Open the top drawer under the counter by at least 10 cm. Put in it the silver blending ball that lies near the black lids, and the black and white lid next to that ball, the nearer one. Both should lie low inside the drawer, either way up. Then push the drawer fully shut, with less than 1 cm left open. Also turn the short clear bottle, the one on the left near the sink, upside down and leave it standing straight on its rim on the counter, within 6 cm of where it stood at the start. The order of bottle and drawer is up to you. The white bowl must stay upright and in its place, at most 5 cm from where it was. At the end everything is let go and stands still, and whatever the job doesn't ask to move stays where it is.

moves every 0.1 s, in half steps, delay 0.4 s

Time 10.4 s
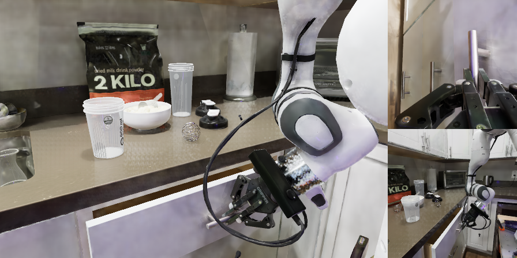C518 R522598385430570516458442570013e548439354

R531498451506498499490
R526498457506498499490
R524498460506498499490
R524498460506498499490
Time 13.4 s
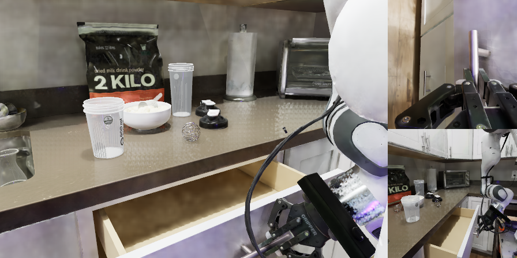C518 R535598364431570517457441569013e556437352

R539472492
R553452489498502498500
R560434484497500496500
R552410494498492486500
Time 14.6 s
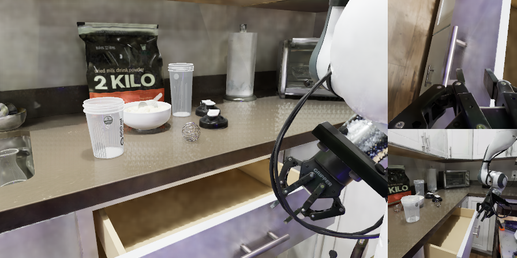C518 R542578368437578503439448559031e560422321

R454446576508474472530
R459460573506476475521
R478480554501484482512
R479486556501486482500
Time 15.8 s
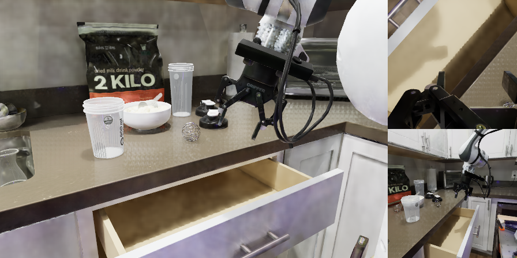C518 R522548397467594498408468520074e556418301

R466512568495482481500
R460512579497480478500
R470516564495484483500
R466520568495484483500
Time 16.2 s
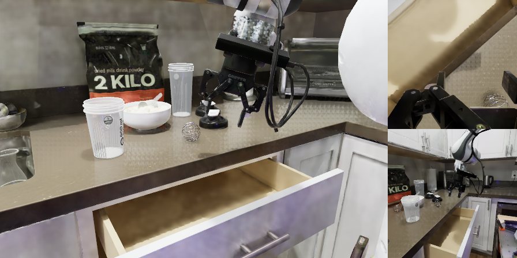C518 R516545404474597499404474510074e554419307

R467522572497482480500
R464520579499480480500
R470522568497484482500
R475524561495488483500
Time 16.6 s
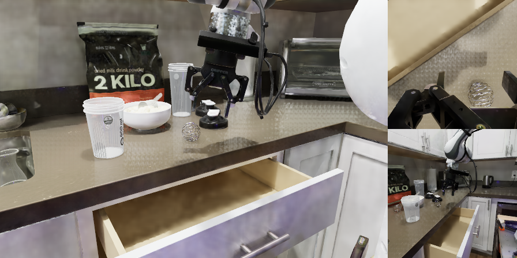C518 R509543413482598499402482500074e551420315

R483526555495490485500
R488526551495490485500
R491526544496492486500
R494526539494494487500
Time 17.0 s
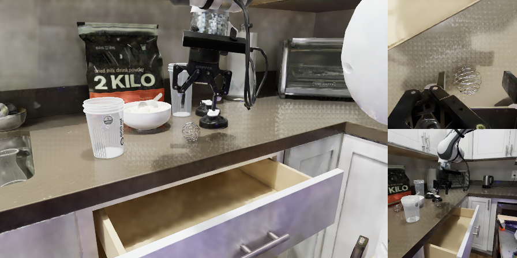C518 R502542422489599501401489490074e547422322

R497526533494496489500
R501526530494496489500
R502526528494496489500
R504526526494496489500
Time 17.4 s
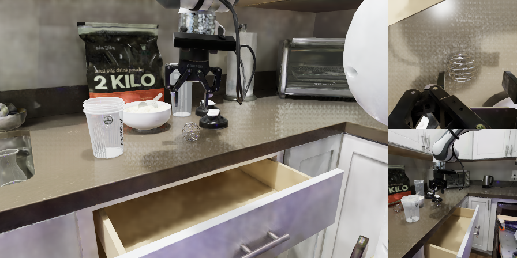C518 R498541428493600502402493484074e545424328

R504526526494496489500
R507528519494498491500
R510528515494500491500
R514530510495502493500
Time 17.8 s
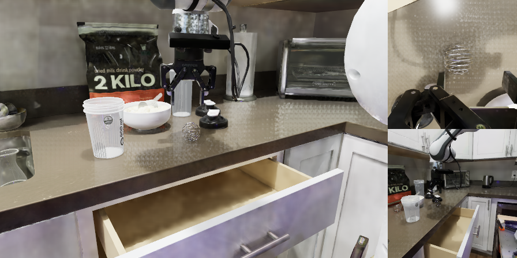C518 R496541431495600502402496481074e544425331

R516528510495502493500
R517528507495502493500
R518528509495502493500
R515524508495502495500
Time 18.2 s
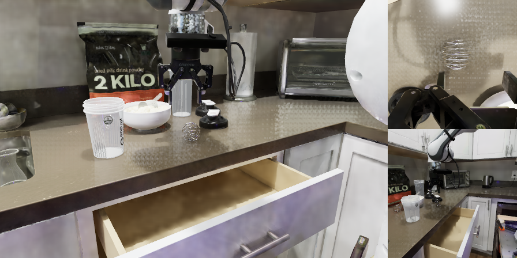C518 R495541433497600502402497479074e543426332

R511518508495502497500
R509508507
R507500505
R504496501
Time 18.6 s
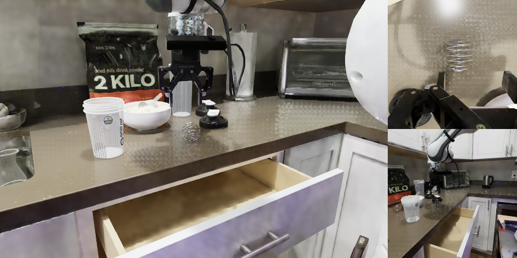C518 R496544433499600501402499479074e542427334

R502494498
R501496496
R501498496
R501498496
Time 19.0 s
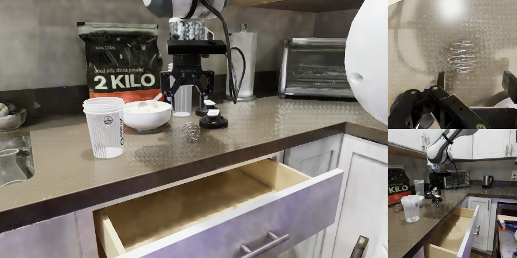C518 R497545434500600500402500480074e542428336

R501498496
R501498496
R501498496
R501498496
R501498496
R507516493
R515536490
R517552489
R513562494
R508552501
R503552506
R500548510
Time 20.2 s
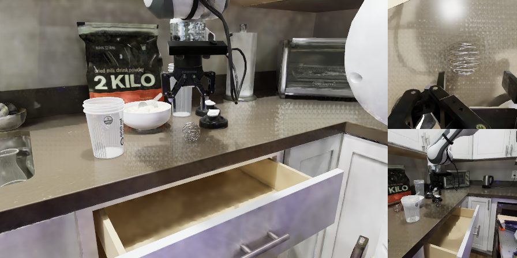C518 R498547433500600499402500480074e542428336

R498546512
R498538512
R498534512
R498532512
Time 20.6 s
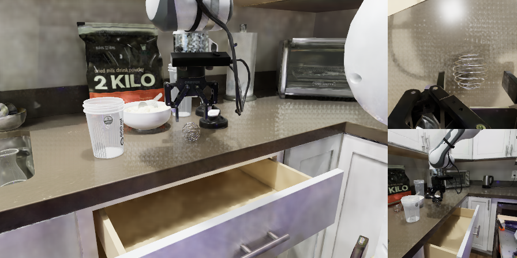C518 R499553431500600498402500481074e541429338

R498532512
R500534512
R500536512
R500532512
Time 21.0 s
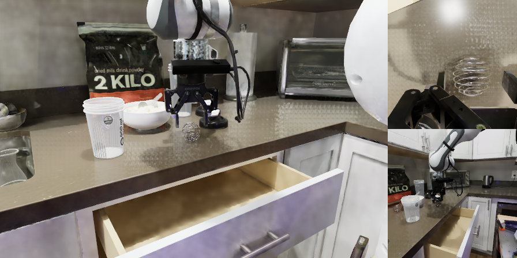C518 R499557431500600498402500481074e541430339

R498526512
R498520512
R498516512
R498514512
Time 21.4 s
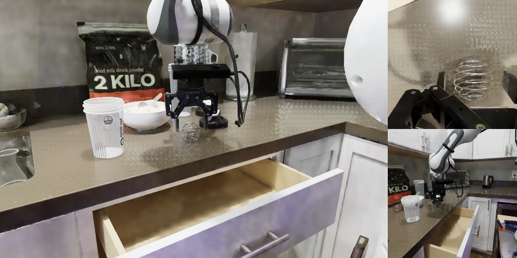C518 R499559431500600498402500481074e540430340

R498514512
R500514510
R499512506
R498506502
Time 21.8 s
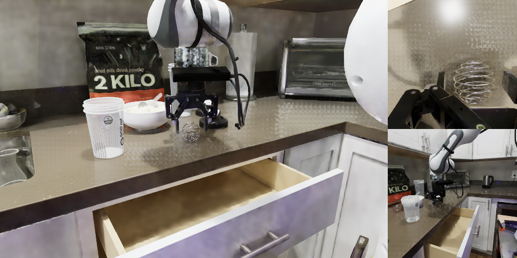C518 R499561431500600498402500480074e540431341

hold
hold
R498496500
R498496500
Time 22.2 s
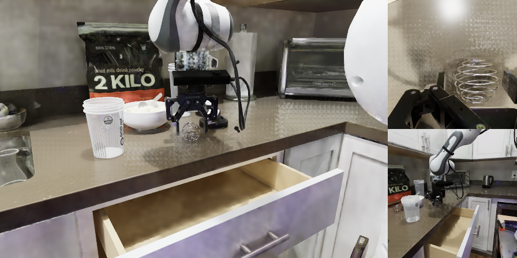C518 R499563433500600500402500480074e540432342

R498496500
R498496500
R500496500
hold
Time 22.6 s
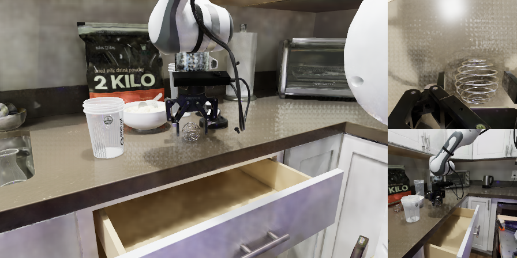C518 R499563433500600500402500480074e540432343

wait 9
R499500496500500500460
R499500496500500500460
R499500496500500500460
R502500498500500500460
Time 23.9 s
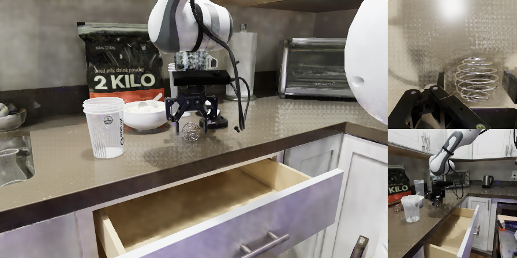C518 R499562433500600500402500480074e540432342

R502500498500500500460
R502502498500500500460
R501502496500500500460
hold
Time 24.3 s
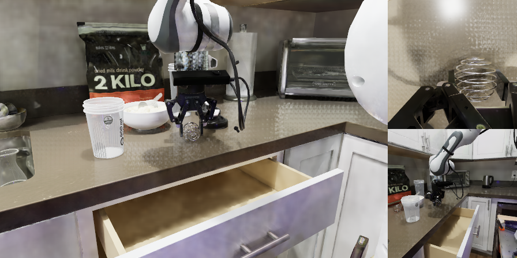C518 R499562433500600500402500480051e540432342

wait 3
R500472498
R500444498
R516414473
R532396446
R546418424
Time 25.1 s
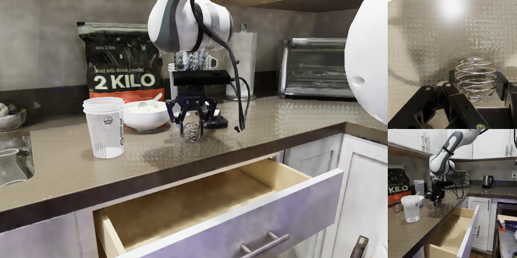C518 R499562433500600500402500480051e540431341

R554446408
R559474401
R546490424
R545496428
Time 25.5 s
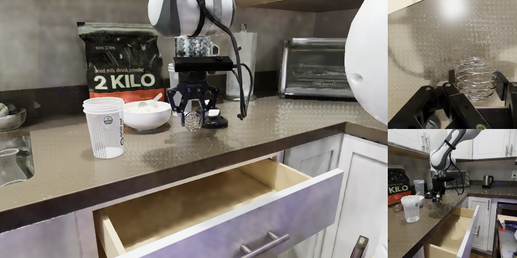C518 R501552430500600501402500479051e542428335

R544494432
R549494425
R538492445
R541494443
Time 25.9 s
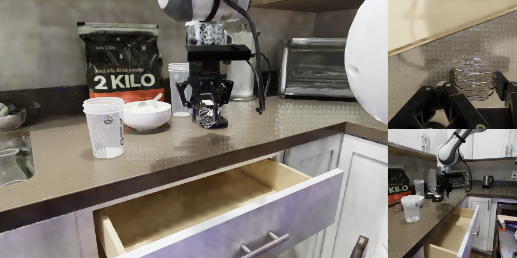C518 R508548417501600499402501479051e547422323

R543498440
R550504431
R539502451
R532522462
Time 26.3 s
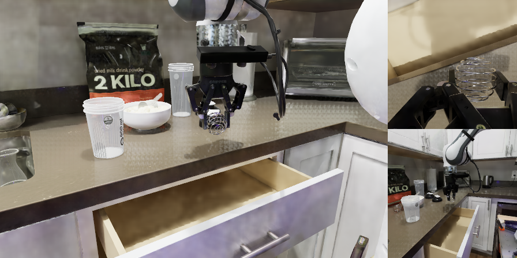C518 R514549406501600498402501479051e550420314

R526544474
R521552480
R515568492
R507580507
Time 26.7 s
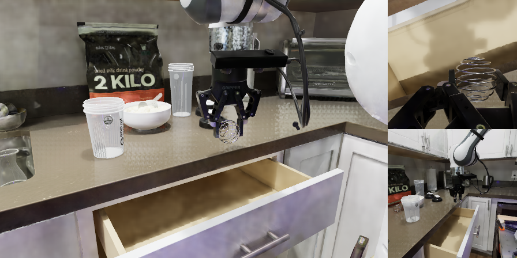C518 R520550396501600498402500479051e554419306

R503580516
R502590522
R500596524
R500590524
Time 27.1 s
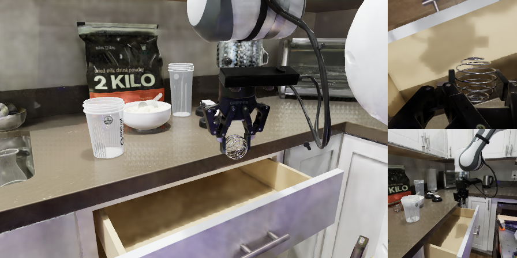C518 R523558391500600500402500479050e554419305

R500596524
R500600524
R500592526
R498596527
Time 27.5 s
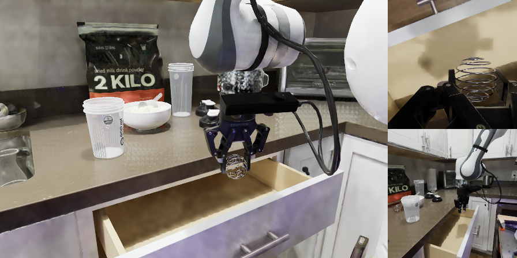C518 R524570390500600500402500479050e550420315

R497594531
R495588533
R495568533
R495560531
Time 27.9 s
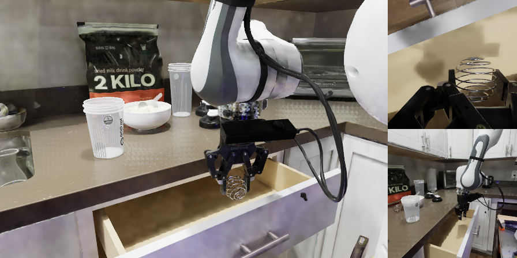C518 R524584389500600500402500479050e545425330

R493554532
R493550530
R492544528
R494540525
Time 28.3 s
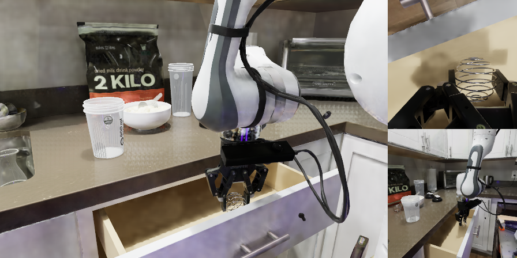C518 R524592389500600500402500480050e542429339

R494536525
R492534526
R492534526
R492534526
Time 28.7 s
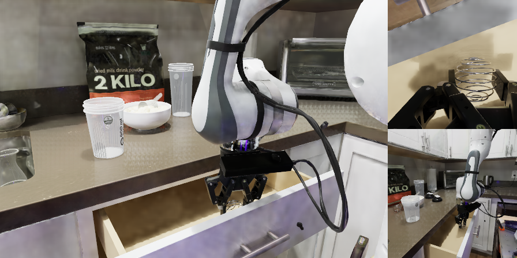C518 R524598390500600500402500480050e540433345

R492530524
R492524524
R492518524
R492514524
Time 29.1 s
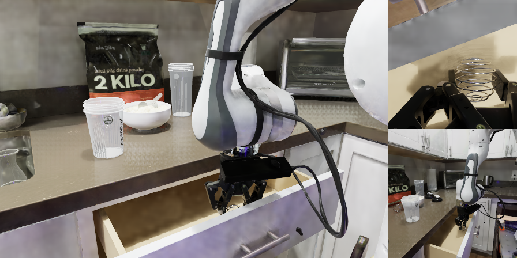C518 R524601390500600500402500480050e539435348

R492512524
R495512519
R496510513
R499506506
